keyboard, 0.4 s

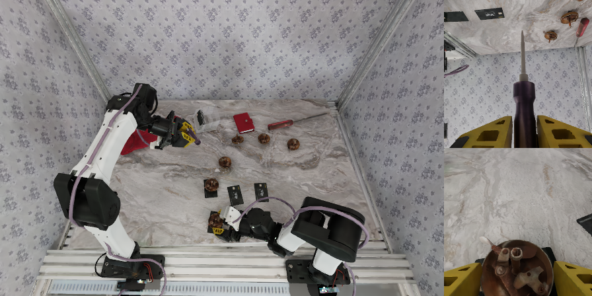R -9 836 230, -87 40 29, 32 0 95, 53. L -93 603 433, 84 55 3, 0 -5 100, 17. Camera 868, 0 84 54, 100 -1 0

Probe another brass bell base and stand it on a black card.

R> s1 x14 L> x17
